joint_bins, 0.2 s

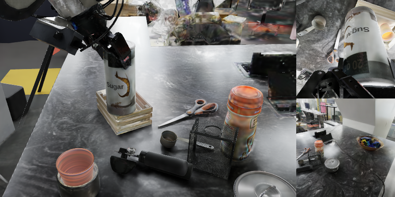R joints -1 -24 42 -141 20 151 -7, 424 350 211, 41 24 -88, -53 85 -2, 76. Camera 353 -280 494, 20 83 -52, 97 -23 0

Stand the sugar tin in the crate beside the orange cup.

126 133 133 131 124 130 131 100
